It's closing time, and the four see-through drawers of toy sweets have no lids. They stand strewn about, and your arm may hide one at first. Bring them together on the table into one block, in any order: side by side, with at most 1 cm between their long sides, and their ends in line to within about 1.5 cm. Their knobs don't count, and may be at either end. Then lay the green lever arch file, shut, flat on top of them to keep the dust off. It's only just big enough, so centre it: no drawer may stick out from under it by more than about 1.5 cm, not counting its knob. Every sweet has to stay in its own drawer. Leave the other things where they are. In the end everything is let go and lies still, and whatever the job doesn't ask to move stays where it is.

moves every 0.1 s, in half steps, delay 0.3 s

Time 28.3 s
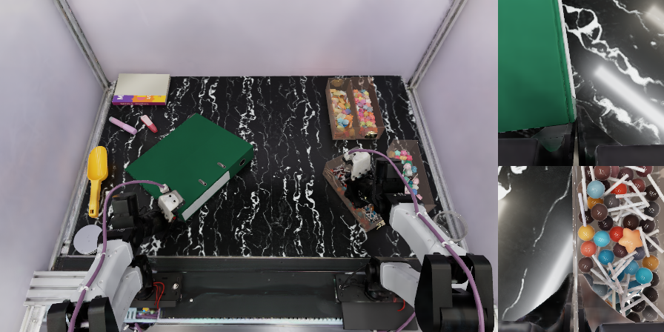C559 R566723360467572561589502546002 L448731343564557552564499423003

R499464517508498499499
R499462521510498499499
R499458528515496499499
R499460528515498499499
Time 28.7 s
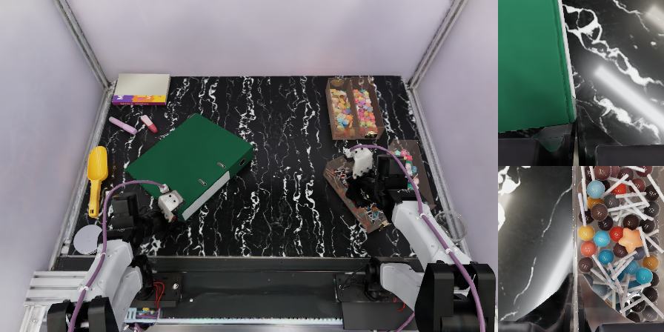C559 R566721359467574558589504545002 L448731343564557552564499423003

R500472521513498500499
R497486509506498500499
R499494504
R497498505
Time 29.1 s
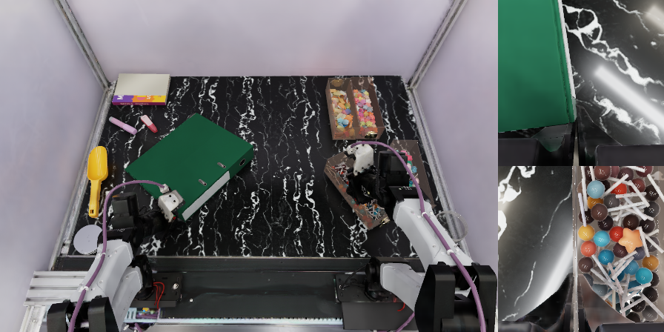C559 R566716362467572561589502545002 L448731343564557552564499423003

R499498504
R499498504
R501498504
R501498504
R499498504
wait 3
